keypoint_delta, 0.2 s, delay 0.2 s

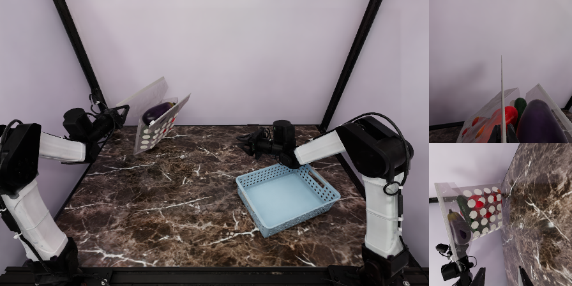R 96 527 638, -80 23 55, 19 97 -14, 29. L -340 395 680, 45 -12 89, 82 -35 -46, 2. Camera 658, -1 64 77, 100 1 0

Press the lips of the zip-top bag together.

R500500500499495501501504500 L514506498508507496523515490
